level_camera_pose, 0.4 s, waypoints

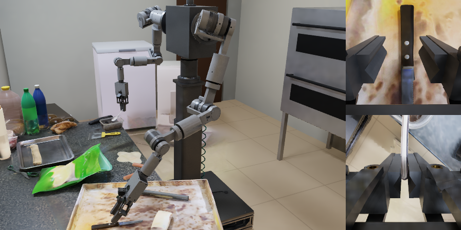R -369 780 2268, 2 100 -1, -89 2 46, 6. L -237 831 1086, -57 81 -14, -24 0 97, 38. Base. Camera 890, 0 34 94, 100 0 0
R408695817502600499411502546006 L441708522443581486476500597038 B500500500

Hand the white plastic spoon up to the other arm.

R408687817502600499411502546000 L441700521443581486476500597039
